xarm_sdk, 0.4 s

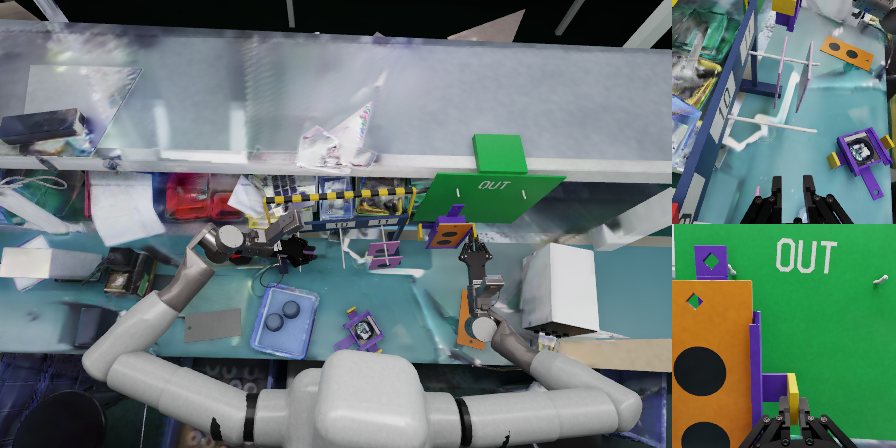R 459 -360 252, 98 3 17, 2 -100 6, 8. L 392 112 276, 12 -77 -63, -96 -26 14, 20. Camera 77 54 1222, 39 -1 -92, 2 -100 2
right.set_servo_cartesian([459.1, -360.3, 251.7, 18.4, -79.5, 162.8])
right.set_gripper_position(97)
left.set_servo_cartesian([391.7, 112.4, 275.7, 167.8, -49.9, -65.6])
left.set_gripper_position(236)

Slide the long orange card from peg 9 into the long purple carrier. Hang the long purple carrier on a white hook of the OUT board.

right.set_servo_cartesian([461.6, -359.9, 252.1, 1.1, -79.1, 178.8])
right.set_gripper_position(0)
left.set_servo_cartesian([412.0, 199.6, 247.1, 179.4, -43.5, -82.2])
left.set_gripper_position(247)
